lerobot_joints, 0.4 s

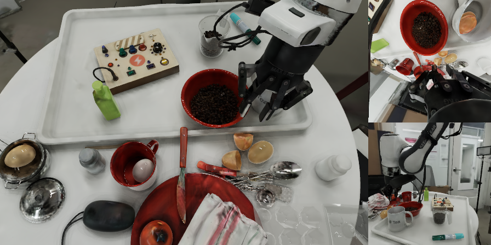R joints 14 56 -5 -83 -32 151 47, 764 102 129, 32 -26 -91, 20 96 -20, 37. Camera 994 -33 546, -45 0 -89, 1 100 0
{"j1.pos": 14.4, "j2.pos": 55.9, "j3.pos": -5.3, "j4.pos": -83.0, "j5.pos": -31.9, "j6.pos": 150.7, "j7.pos": 46.8, "grip.pos": 42}

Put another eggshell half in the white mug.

{"j1.pos": 15.1, "j2.pos": 61.4, "j3.pos": -7.5, "j4.pos": -75.7, "j5.pos": -32.4, "j6.pos": 149.9, "j7.pos": 48.5, "grip.pos": 42}
